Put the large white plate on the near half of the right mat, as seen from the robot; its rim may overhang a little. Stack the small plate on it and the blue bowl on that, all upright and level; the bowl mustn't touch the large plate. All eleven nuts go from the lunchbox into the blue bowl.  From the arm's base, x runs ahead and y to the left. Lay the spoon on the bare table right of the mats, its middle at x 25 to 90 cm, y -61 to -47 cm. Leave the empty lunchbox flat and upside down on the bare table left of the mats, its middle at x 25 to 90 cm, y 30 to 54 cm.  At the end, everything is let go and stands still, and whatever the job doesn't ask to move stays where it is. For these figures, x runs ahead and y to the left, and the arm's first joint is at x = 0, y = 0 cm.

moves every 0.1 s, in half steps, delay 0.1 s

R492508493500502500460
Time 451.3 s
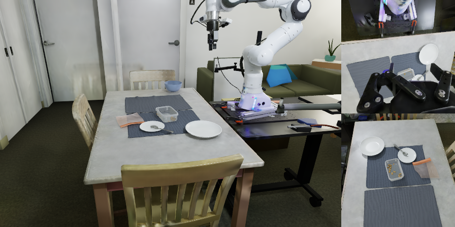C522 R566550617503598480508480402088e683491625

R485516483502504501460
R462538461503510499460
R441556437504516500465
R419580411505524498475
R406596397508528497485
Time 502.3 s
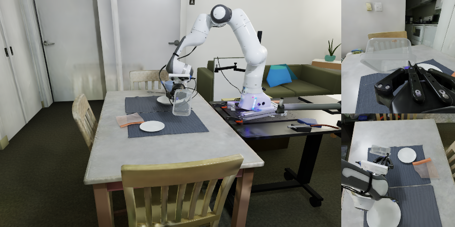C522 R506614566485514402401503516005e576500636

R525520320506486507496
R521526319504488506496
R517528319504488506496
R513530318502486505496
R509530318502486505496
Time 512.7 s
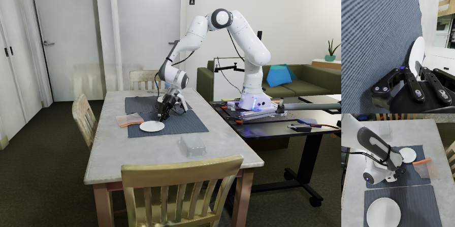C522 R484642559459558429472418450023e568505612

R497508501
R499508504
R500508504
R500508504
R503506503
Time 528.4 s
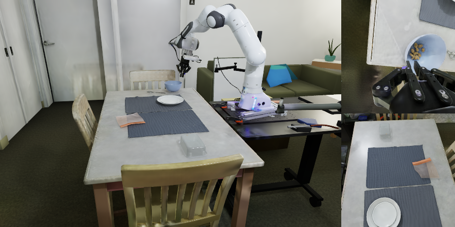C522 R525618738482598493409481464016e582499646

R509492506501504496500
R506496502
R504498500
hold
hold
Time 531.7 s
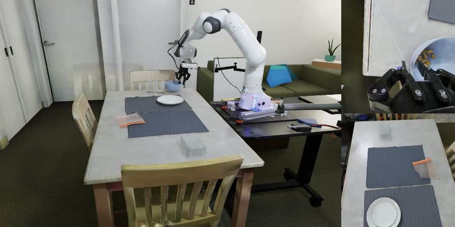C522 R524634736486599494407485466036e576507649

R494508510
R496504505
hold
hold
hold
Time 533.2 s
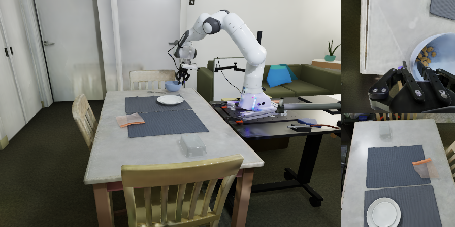C522 R523635738484599495408483465023e576508650

R501498498498500499477
R501498498498500499487
R501498498498500499495
R501498498498500499495
R501498498498500499495
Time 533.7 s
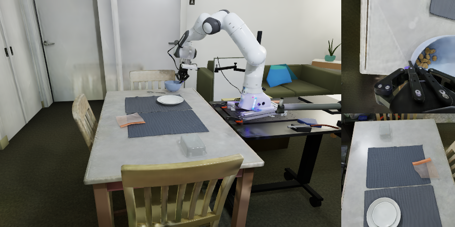C522 R523635737484599495408483465005e576508650

hold
hold
hold
hold
R502492501
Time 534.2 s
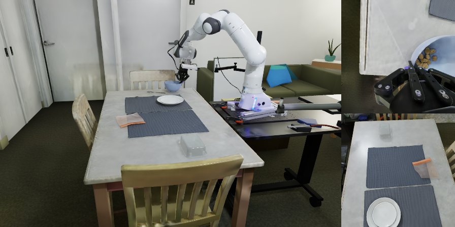C522 R523635737484599494408483465005e576508650

R503488499
R501470492
R499456487
R499446482
R500442478
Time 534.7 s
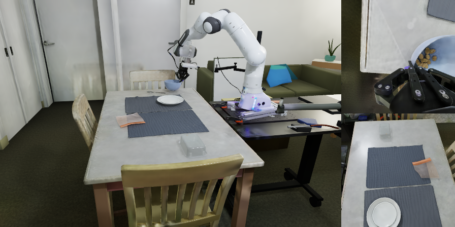C522 R522631737484598494408483465005e577506649

R503454475
R508468475
R511484478
R512494481
R510498485
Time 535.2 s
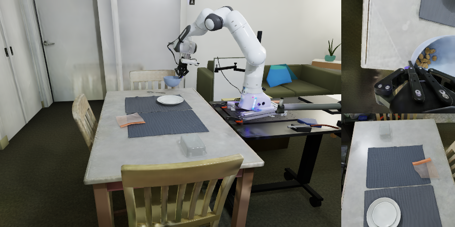C522 R521625736483598494408482465005e579503647

R510500487
R510498487
R507498488
R506498490
R503496493
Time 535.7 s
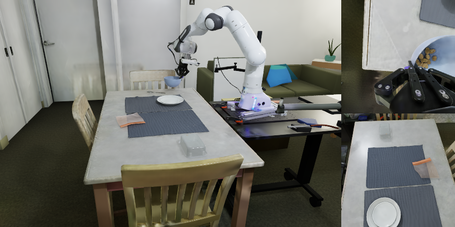C522 R522625735484599494408483465005e579502646

R503498497
hold
R500500504
R500502506
R498502506
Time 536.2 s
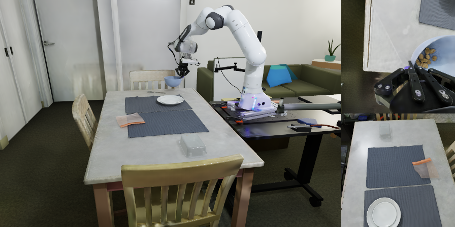C522 R523624734485599493408483466005e580501646

R499502504
R497502503
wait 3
R497504486
R496504473
R493502432502498501495
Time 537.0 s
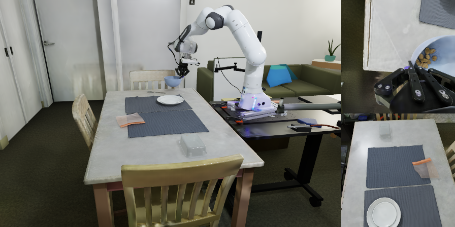C522 R522624734485599494408484466005e580501645

R490500397
R488496353501496503495
R489492323500494504495
R492488307500494504495
R496486300500496504495
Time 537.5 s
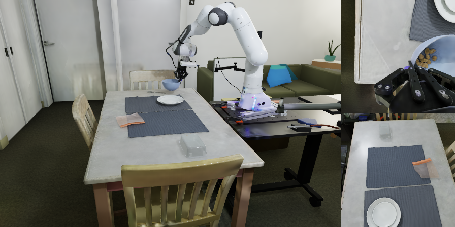C522 R519627714485599496409485462005e582495636

R500486302500496504495
R501486304500496504495
R502490318500496506495
R504492329500498506495
R506502369
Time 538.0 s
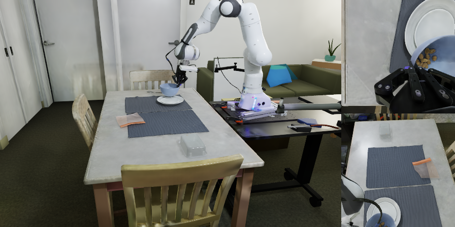C522 R515627677484599497410484458005e590485623

R507510402501500503495
R508520447
R506526479
R504524500
R501522509
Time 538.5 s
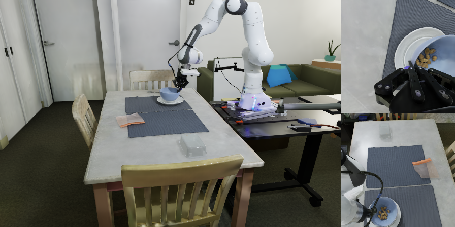C522 R516630660483598498411483458005e593483618

R499518513
R498514514
R497510514
R495506513
R496506511
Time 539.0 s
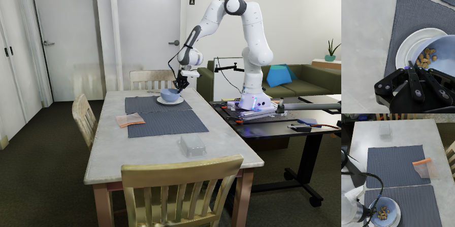C522 R517631660483598498411484458005e592484618

R496506511
R494506510
R494504509
R493504506
R496502500
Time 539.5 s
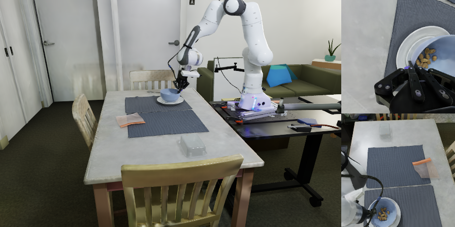C522 R516632661482598498411483458005e591484618

hold
hold
hold
hold
R501500498498500499539
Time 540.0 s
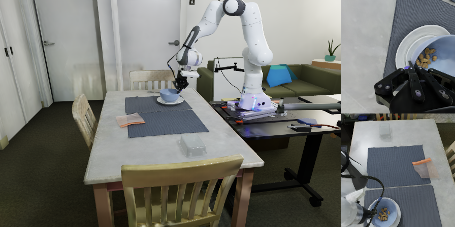C522 R516632661482598498411483458005e591485618

R501500498498500499539
R505478498498500499537
R511458500498500499527
R513418499498500499518
R517384494496502500509
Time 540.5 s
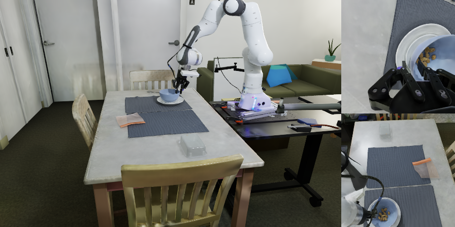C522 R515629664482598499411484456044e594483619

R521382485495502502500
R525396476493504501500
R526434472491504501500
R526466474494504500500
R522488477
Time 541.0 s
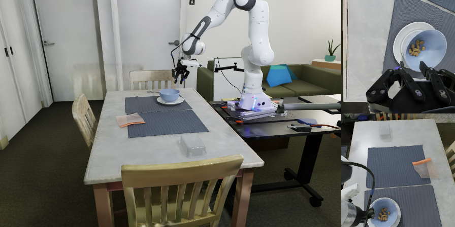C522 R515613664481598499412482457044e607477621

R521500480
R518502483
R516500487
R513498490
R509496493
